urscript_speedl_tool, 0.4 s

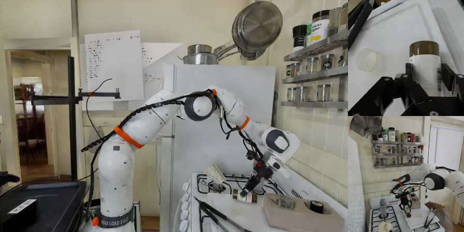R 330 423 747, -63 78 -6, 36 35 87, 45. Camera 522, 0 10 99, 100 -3 0

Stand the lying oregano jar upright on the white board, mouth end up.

speedl(in_tool([0.020, -0.008, -0.031, -0.03, -0.13, 0.03]), a=5)
rq_move(242)
